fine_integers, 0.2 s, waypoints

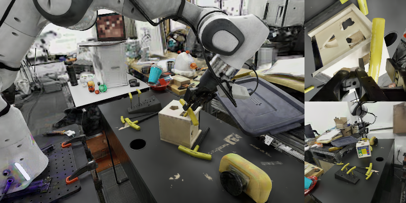R 592 -179 173, -33 44 -84, -93 -2 35, 41. Camera 196 -633 490, 42 80 -43, 86 -50 -9
59178,-17930,17317,-20140,21503,8773,4110

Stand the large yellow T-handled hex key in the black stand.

58782,-17643,16506,-20068,21981,8549,4209
